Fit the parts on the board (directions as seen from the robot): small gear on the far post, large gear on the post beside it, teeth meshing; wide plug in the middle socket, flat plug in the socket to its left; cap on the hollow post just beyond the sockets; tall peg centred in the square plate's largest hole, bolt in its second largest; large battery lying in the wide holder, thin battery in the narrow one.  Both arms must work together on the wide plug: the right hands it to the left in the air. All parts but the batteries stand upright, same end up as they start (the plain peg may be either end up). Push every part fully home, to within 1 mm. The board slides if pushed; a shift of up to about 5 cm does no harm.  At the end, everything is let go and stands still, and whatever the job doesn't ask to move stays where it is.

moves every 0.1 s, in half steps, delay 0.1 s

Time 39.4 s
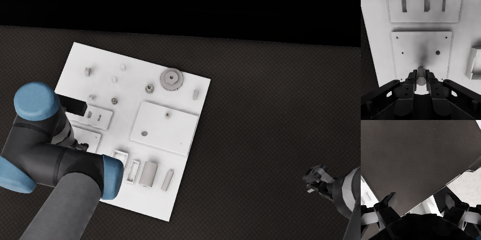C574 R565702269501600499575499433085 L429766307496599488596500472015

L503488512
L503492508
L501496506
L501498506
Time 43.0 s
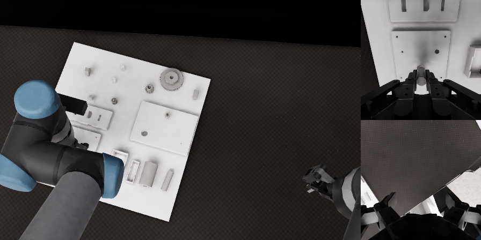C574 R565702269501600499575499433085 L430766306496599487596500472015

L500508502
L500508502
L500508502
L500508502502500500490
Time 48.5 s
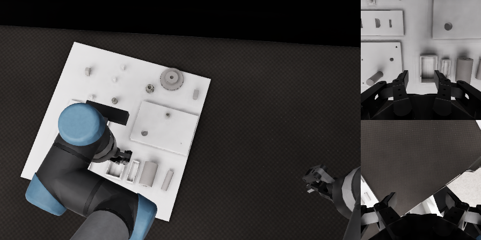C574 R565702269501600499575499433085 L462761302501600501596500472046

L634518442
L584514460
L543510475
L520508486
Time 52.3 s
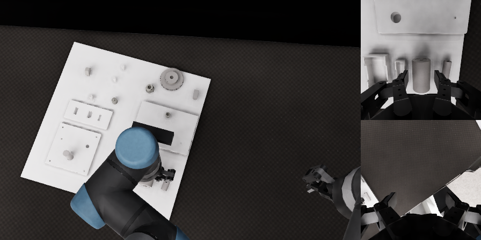C574 R565702269501600499575499433085 L478770294500600500596500473033

L500502500500500500467
L500502498500500500469
L500502498500500500469
L500502498500500500469
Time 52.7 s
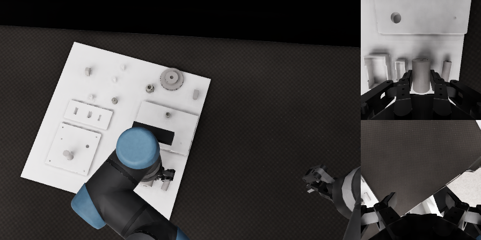C574 R565702269501600499575499433085 L479770295500600500596500473031

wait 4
L498490498
L498478498
L498466498
L500456500
L502462502
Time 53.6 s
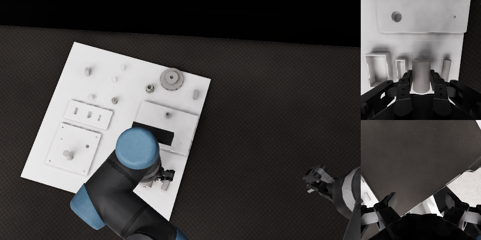C574 R565702269501600499575499433085 L478768294499600500596501473031

L502470504
L502480504
L503486506
L503490506
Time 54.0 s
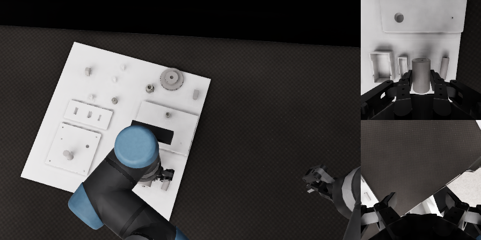C574 R565702269501600499575499433085 L478766294499600500596501473030

L505490506
L503492506
L502494504
L500496502
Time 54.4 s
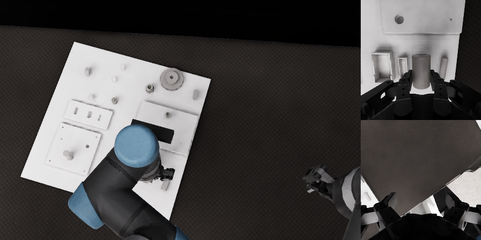C574 R565702269501600499575499433085 L478765294500600500596500473030

hold
hold
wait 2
L477500509496500502490
L423492529489502505490
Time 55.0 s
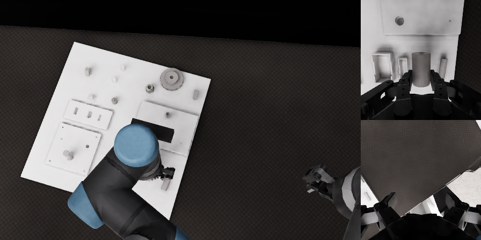C574 R565702269501600499575499433085 L478764295500600500596500473030

L370484543481502506490
L356480545478502505490
L383484534482502504490
L422490521488500501490
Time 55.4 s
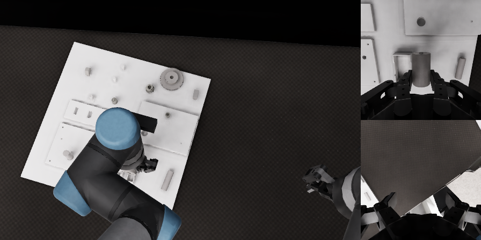C574 R565702269501600499575499433085 L464762299497600493596501472030

L457496511492500501490
L480500504
L490502501
L496504500
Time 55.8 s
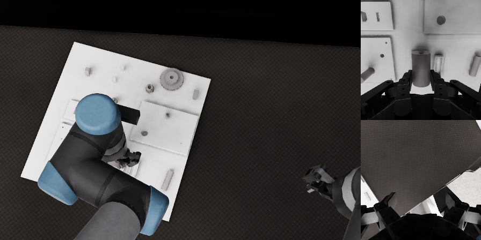C574 R565702269501600499575499433085 L459761301497600490596500472030

hold
hold
hold
hold
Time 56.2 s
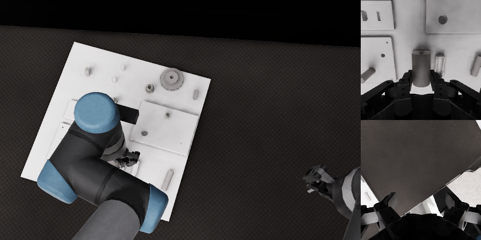C574 R565702269501600499575499433085 L459762301497599490596500472030

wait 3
L502500500
L502502498
L500506498
L500510498
L500514498
L498514496
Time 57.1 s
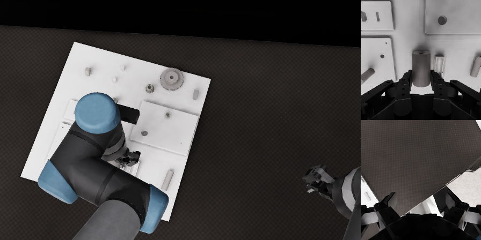C574 R565702269501600499575499433085 L459762301497599490596500472030

L498514496
L498514496
L498512496
L498512498
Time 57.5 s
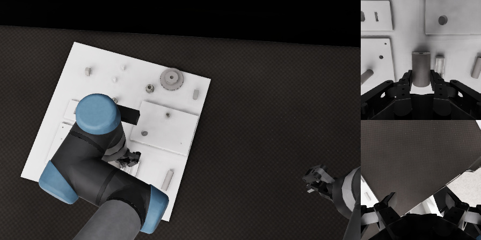C574 R565702269501600499575499433085 L459763301497600490596500472030

L498510498
L500510500
L500508500
L500508500502500500490
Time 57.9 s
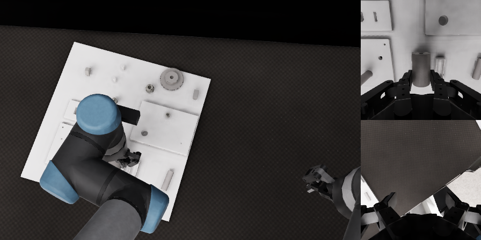C574 R565702269501600499575499433085 L459764301497600490596500472030

L498510498506500499490
L498510498510500497490
L498510496510500497490
L497508494512500497490
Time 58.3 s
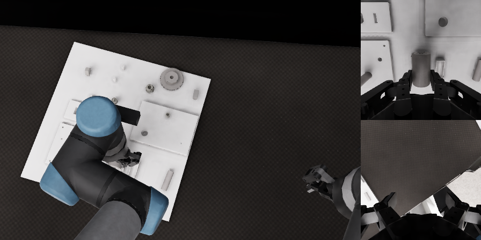C574 R565702269501600499575499433085 L459765302498600493596500472030

L495508493514500496490
L495506493514500496490
L495508494510500499490
L497508494506500499490
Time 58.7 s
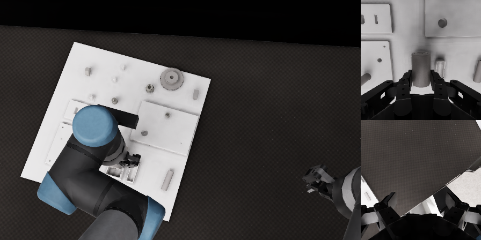C574 R565702269501600499575499433085 L459766302500600499596500472030

L497510494
L497510494
L497508494
L495508494
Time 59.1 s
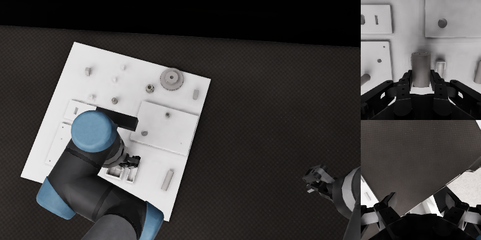C574 R565702269501600499575499433085 L459766301501600501596500472031

L495508494
L495506494
L495506494
L495506494
L495506494
L495506494
L495506494
L495506494
L495506494
L495506494
L495506494
L495504494
L495500494
L495498494
L495496494
L498494496
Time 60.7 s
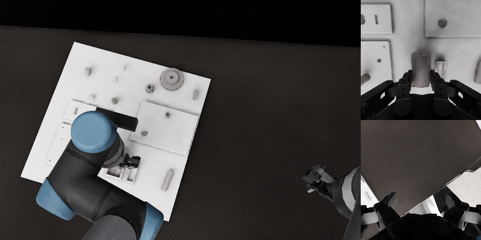C574 R565702269501600499575499433085 L459766301500600501596500472031

L498490496
L498492498
L498492500
L500494500
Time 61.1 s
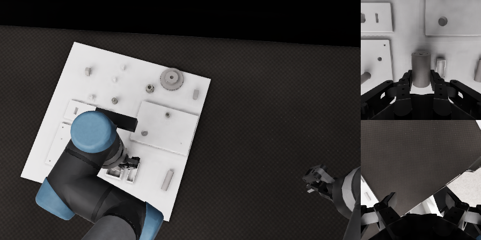C574 R565702269501600499575499433085 L459765301500600500596500472031

L500496500
L500496500
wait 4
L500500500498500500490
L500502500490502503490
L500502500479502506490
